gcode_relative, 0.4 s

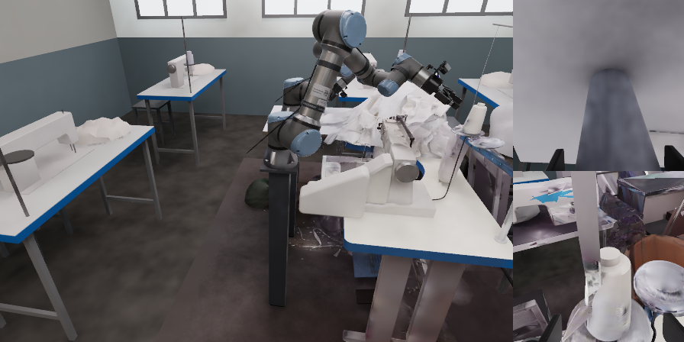R 730 -148 382, 78 -37 -50, -42 -91 0, 87. L 187 965 47, -69 -19 -70, 26 -96 0, 87. Camera 144 -1607 812, -17 86 -48, 98 18 -2

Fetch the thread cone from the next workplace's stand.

T1 G91 G1 X0.0 Y0.0 Z0.0 A0.0 B0.0 C0.0 S87.6
T2 G91 G1 X-2.9 Y-0.8 Z-3.0 A0.0 B0.0 C0.0 S87.2
